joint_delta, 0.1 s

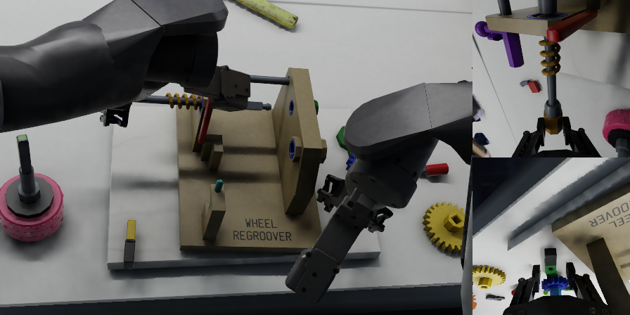R joints 113 13 -139 -110 17 35 45, 383 -122 64, 30 -20 -94, 59 81 2, 35. L joints -91 38 106 -102 -11 66 -43, 515 176 127, 50 14 -85, -87 4 -50, 24. Camera 2 203 750, 55 -23 -81, -12 -97 19

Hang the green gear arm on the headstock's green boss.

R499503500500501498505501 L493498508501490499508476
